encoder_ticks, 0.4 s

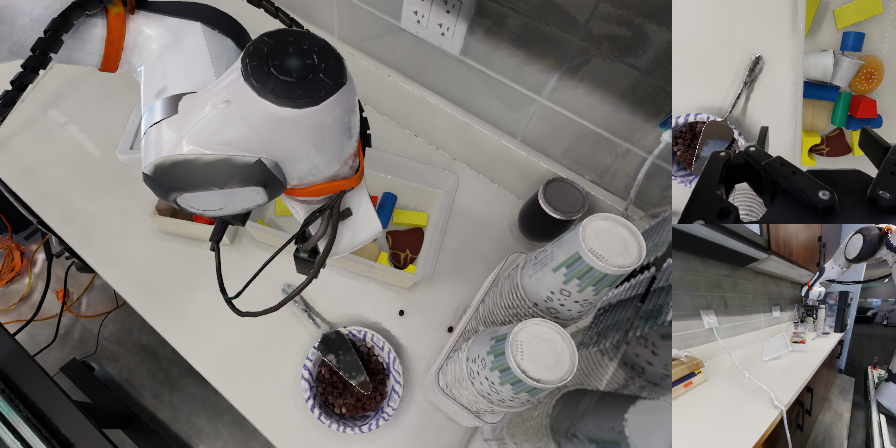R joints -20 24 -18 -98 14 125 29, 574 -368 153, 10 3 -99, 94 31 11, 88. Camera 377 -541 700, 35 29 -89, 63 -78 -1
1824,2322,1845,932,2203,3472,2375,88

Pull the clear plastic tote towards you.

1823,2324,1845,931,2204,3473,2372,83
